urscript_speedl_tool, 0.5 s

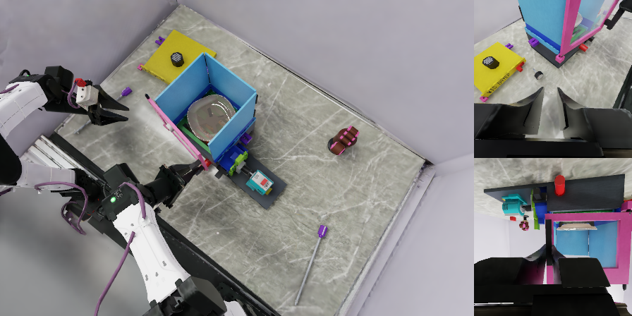R -124 703 145, 52 73 45, -67 1 74, 12. L -353 747 337, 95 31 3, 3 0 -100, 30. Camera 883, 0 97 25, 100 0 0

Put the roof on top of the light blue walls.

speedl(in_tool([0.009, -0.001, 0.010, 0.00, 0.00, 0.00]), a=5) # right
rq_move(255) # right
speedl(in_tool([0.000, 0.000, 0.000, 0.00, 0.00, 0.00]), a=5) # left
rq_move(165) # left
